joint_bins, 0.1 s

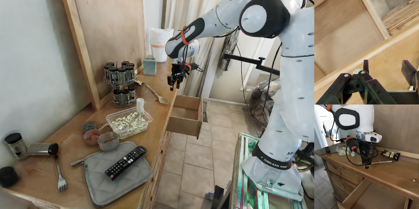R joints 6 21 -36 -111 17 126 -18, 540 -267 66, -2 4 -100, 33 94 3, 55. Camera 234 599 505, 38 -76 -53, -88 -47 5

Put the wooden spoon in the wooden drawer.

128 134 129 139 130 120 137 159
